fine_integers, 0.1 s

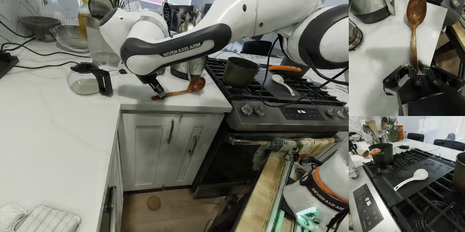R 657 116 16, -15 -55 -82, -96 28 -1, 23. Camera 267 555 380, 44 -64 -63, -74 -65 16
65681,11570,1649,15726,-20945,5063,2281

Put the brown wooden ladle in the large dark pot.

64573,11390,5004,15685,-20926,4979,26
